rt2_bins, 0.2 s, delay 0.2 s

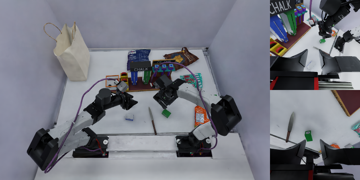R 215 -158 88, 20 7 -98, 66 -74 8, 54. L 206 48 186, 45 -86 -23, -81 -51 30, 42. Camera -171 40 954, 49 0 -87, -1 -100 0

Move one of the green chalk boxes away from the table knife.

0 125 129 125 125 132 132 84 128 128 128 128 128 128 120
